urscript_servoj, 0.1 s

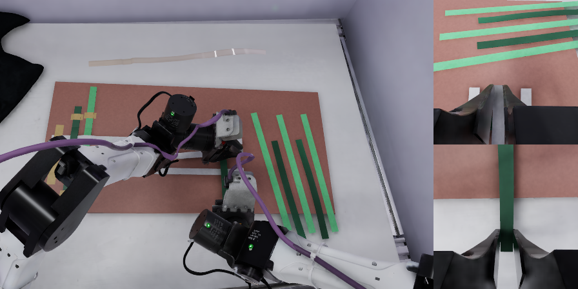R joints 61 79 38 -33 29 59, 166 -119 37, 55 -2 -83, -3 -100 0, 15. L joints -42 131 79 30 47 15, 342 -152 56, -2 -96 -27, -100 1 1, 14. Camera 18 -1 847, 39 -12 -91, -4 -99 11
servoj([1.0654, 1.3745, 0.6688, -0.5829, 0.5124, 1.0293]) # right
rq_move(215) # right
servoj([-0.7361, 2.2949, 1.3704, 0.5306, 0.8269, 0.2702]) # left
rq_move(216) # left

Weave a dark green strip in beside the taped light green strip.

servoj([1.0733, 1.3713, 0.6624, -0.5833, 0.5449, 1.0488]) # right
rq_move(233) # right
servoj([-0.7388, 2.2916, 1.4012, 0.4325, 0.8123, 0.3113]) # left
rq_move(168) # left
